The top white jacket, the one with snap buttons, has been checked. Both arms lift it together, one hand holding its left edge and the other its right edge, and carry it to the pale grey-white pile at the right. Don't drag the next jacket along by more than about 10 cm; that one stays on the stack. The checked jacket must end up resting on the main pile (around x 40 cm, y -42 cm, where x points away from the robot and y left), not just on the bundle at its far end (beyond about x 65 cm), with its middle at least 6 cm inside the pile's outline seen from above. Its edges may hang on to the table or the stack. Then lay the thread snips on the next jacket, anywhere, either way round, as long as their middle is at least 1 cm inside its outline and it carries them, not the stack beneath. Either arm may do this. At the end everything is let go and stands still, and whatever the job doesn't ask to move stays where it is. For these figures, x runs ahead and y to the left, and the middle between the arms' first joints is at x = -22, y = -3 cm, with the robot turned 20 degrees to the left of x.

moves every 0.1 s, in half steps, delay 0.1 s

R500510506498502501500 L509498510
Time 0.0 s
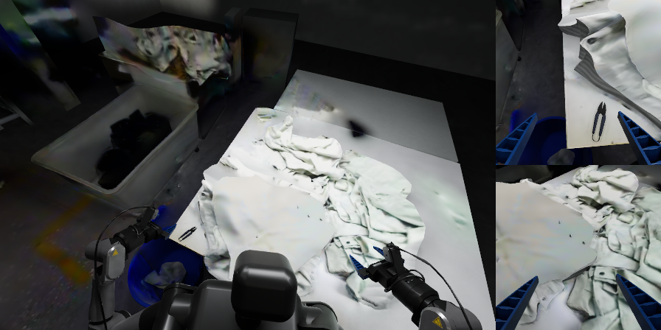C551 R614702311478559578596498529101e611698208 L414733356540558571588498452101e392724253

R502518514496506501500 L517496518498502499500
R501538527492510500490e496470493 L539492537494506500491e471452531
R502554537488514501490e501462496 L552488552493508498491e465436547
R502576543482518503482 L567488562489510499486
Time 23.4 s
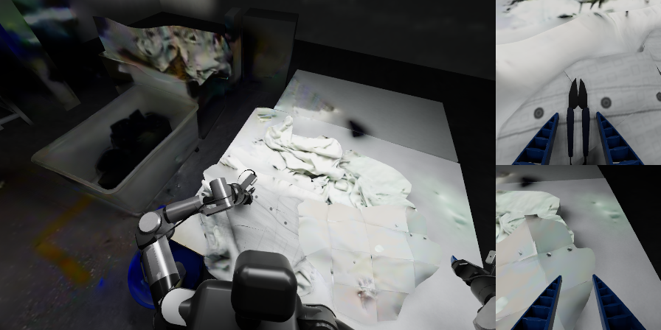C551 R699698302540562568586500449040e621680223 L509730390539576552575507434047e424687328

L498490499
L496484495
L490466486
L484452480
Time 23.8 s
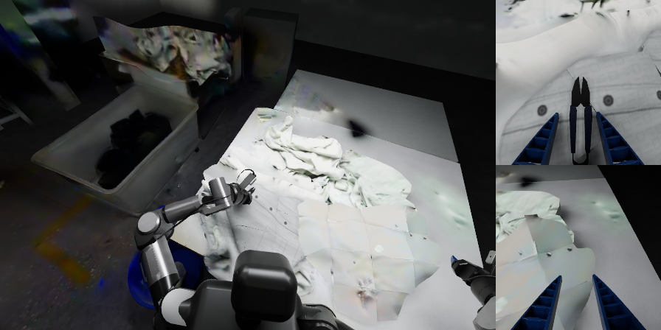C551 R699698302540562568586500449040e621680223 L508729389538576552575507435047e423686327

L466440476503498495500
L454438469504498493500
L434440464505496488500
L423444461506496486500
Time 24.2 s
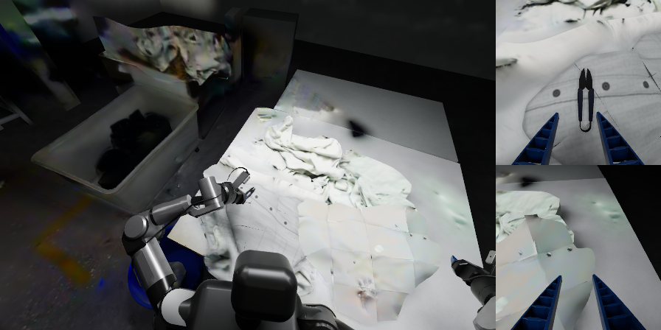C551 R699698302540562568586500449040e621680223 L498716383541573554576505436047e413681320

L424452465505496488500
L433460469506496490500
L454470477504498493500
L469480486503498495500
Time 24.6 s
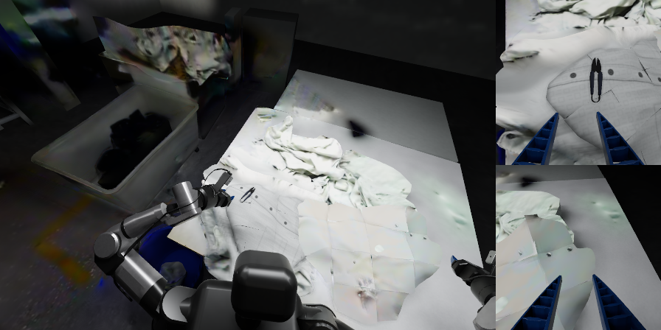C551 R699698302540562568586500449040e621680223 L484708377545568558579501438047e400677308

L488490493
L497496497
L503498497
L504496499
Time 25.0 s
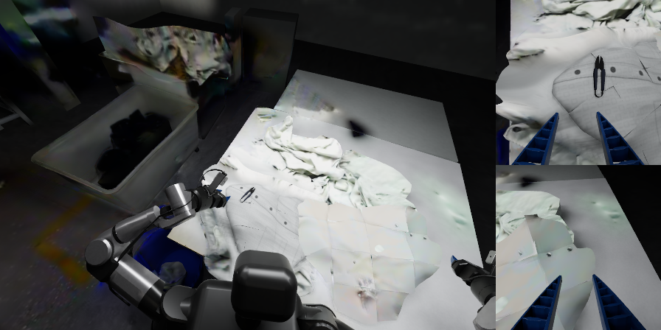C551 R699698302540562568586500449040e621680223 L482707376545568558579500439047e397676304

L504496499
L504496499
L504496499
hold
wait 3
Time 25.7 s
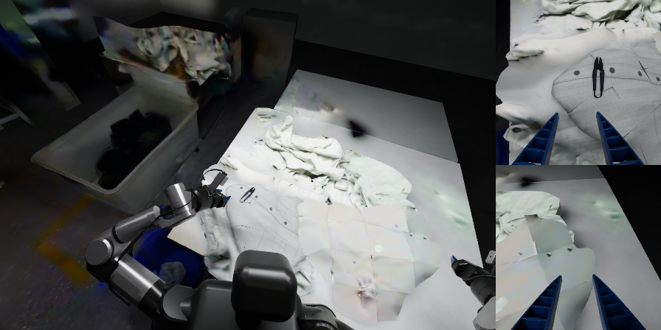C551 R699698302540562568586500449040e621680223 L483707376545567558579500438047e397675304

hold
hold
hold
hold
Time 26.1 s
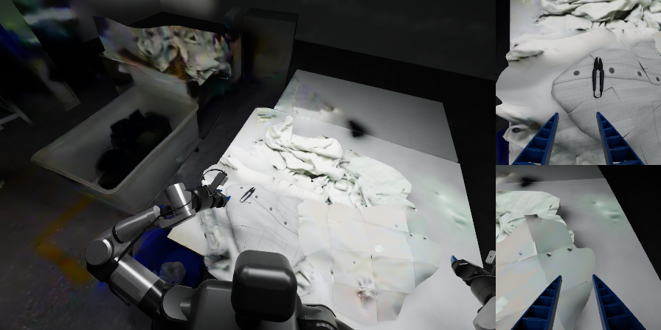C551 R699698302540562568586500449040e621680223 L483707376545567558579500438047e397675304

hold
hold
hold
hold
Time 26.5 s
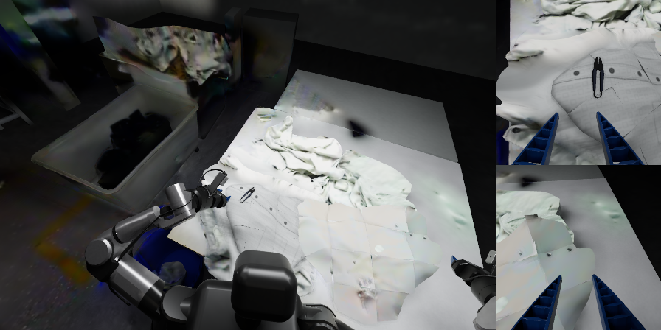C551 R699698302540562568586500449040e621680223 L483707376545567558579500438047e397675304

hold
hold
hold
hold
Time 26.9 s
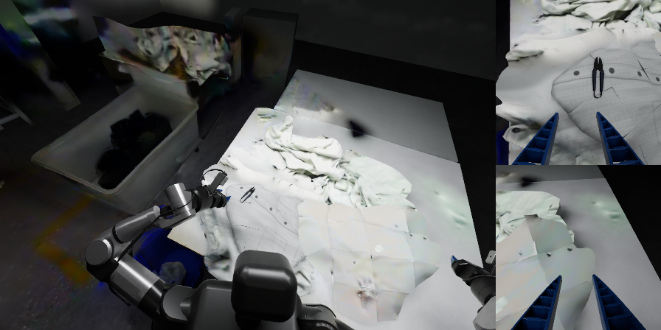C551 R699698302540562568586500449040e621680223 L483707376545567558579500438047e397675304

done
